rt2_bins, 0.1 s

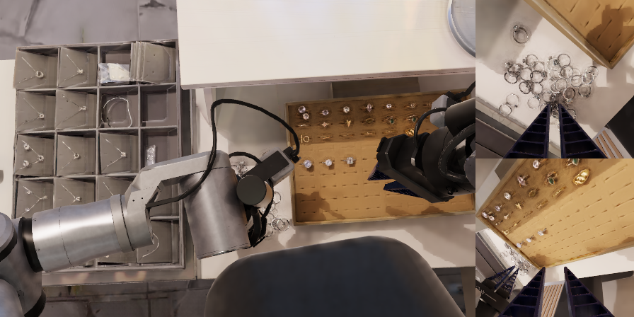R 274 -211 120, 16 31 -94, -56 -76 -35, 28. L 274 -2 33, 10 -19 -98, -86 -51 1, 14. Camera 116 29 1113, 22 -4 -97, -16 -99 0

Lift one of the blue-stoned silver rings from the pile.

0 128 128 128 128 128 128 185 129 129 125 128 128 128 223
